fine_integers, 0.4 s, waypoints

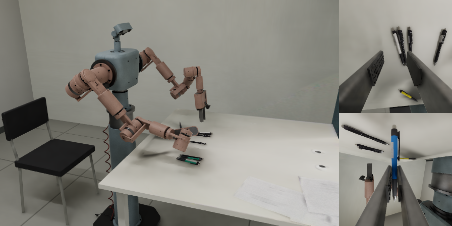R 437 -67 110, -34 85 -41, -89 -43 -15, 8. L 488 226 100, 14 -8 -99, -1 -100 8, 42. Camera 944 -1676 852, -32 88 -34, 94 34 0
43697,-6719,10993,-19076,10665,10981,817,48753,22594,9955,30573,-14,2165,4213

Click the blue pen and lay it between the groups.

44423,-4327,9493,-24561,7497,6907,0,48742,22876,9975,30573,-116,2131,4170
